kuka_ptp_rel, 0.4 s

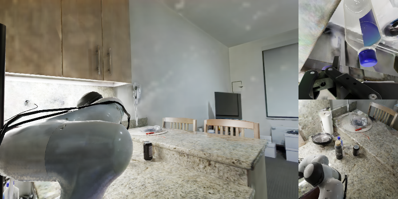R joints 39 74 59 -93 -74 157 7, -55 772 179, -33 49 -81, -87 -49 6, 88. Camera -89 -318 567, 71 70 3, 70 -71 -4

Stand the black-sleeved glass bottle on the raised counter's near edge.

PTP_REL {A1 -9.12, A2 2.38, A3 2.93, A4 -5.22, A5 2.71, A6 5.44, A7 0.62}
